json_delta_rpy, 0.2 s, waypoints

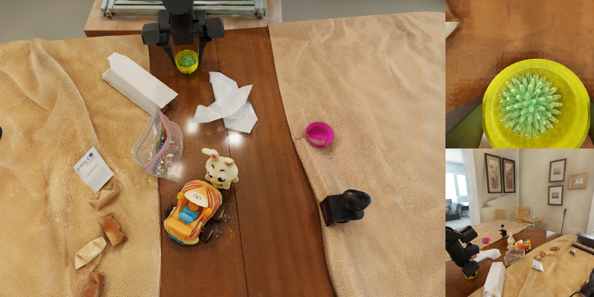R 237 33 31, 33 5 -94, 14 -99 0, 55. Camera 769 127 586, -45 0 -89, -1 100 0

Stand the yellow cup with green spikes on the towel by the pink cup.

{"arm": {"position": {"x": 0.0, "y": 0.0, "z": 20.0}, "rotation": {"roll": 0.0, "pitch": 0.1, "yaw": 1.0}, "grip": 0.59}}
